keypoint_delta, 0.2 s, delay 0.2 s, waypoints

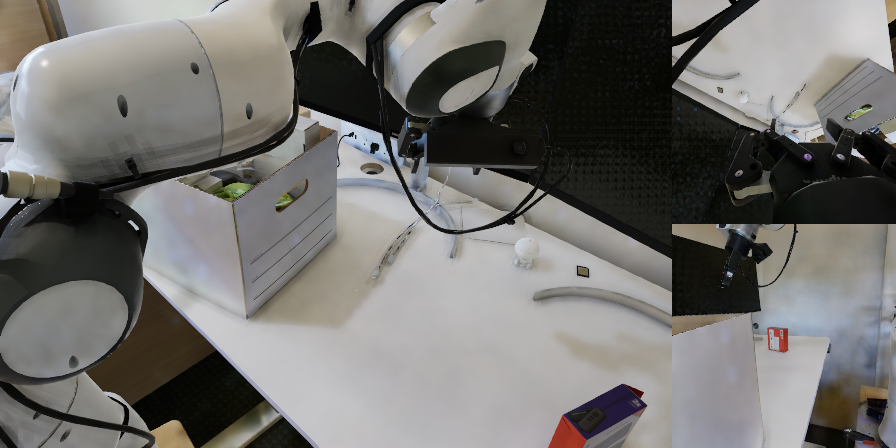R 162 405 687, -1 90 43, -100 -2 2, 88. Camera 734, 0 59 80, 100 0 0

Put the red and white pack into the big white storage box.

R543547389538502422562505535
